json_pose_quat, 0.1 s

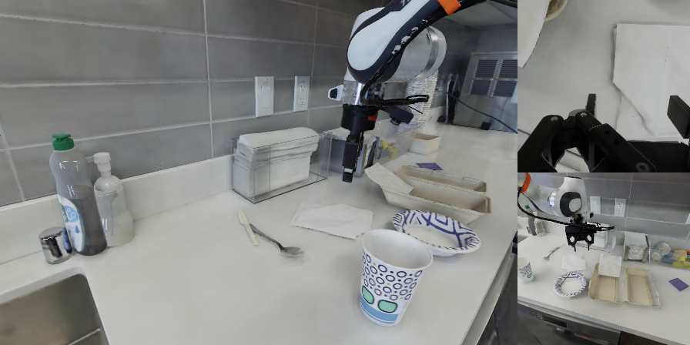R 563 -71 100, 2 -1 -100, -44 90 -1, 71. Camera 232 488 340, 72 -59 -36, -63 -78 1
{"arm": {"position": [0.563, -0.071, 0.100], "rotation": [0.007, -0.226, 0.974, -0.004], "gripper": 0.071}}

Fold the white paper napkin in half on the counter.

{"arm": {"position": [0.561, -0.054, 0.152], "rotation": [0.001, -0.226, 0.974, 0.002], "gripper": 0.088}}
